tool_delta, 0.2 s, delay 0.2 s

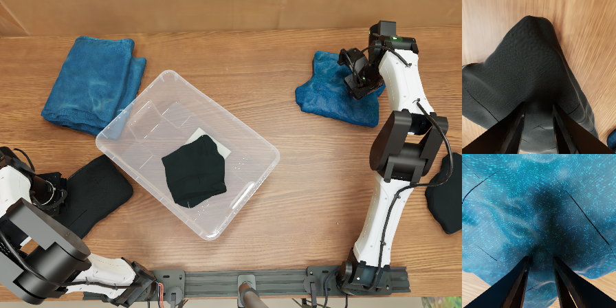R 357 854 490, 2 99 14, 86 -9 50, 31. L -436 853 170, -1 100 2, -15 -2 99, 35. Camera 898, 0 94 33, 100 0 0

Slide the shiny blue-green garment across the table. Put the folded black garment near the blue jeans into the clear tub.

R487489529503496502493 L492491522504497502492
